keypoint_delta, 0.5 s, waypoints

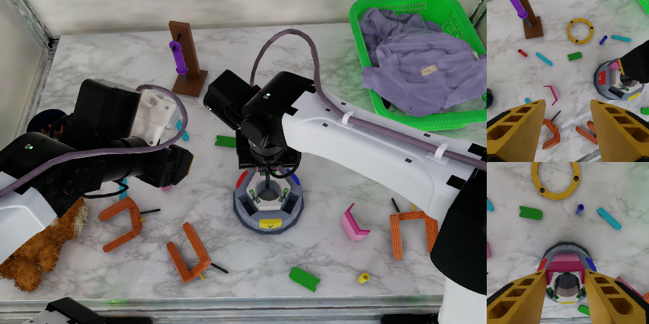R 17 586 306, 2 96 27, 100 -3 3, 45. L -156 527 288, 26 82 51, 90 -1 -44, 59. Camera 696, -4 89 45, 100 5 0

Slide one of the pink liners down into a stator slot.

R503535497537497508447500506 L500500500505500497497500501
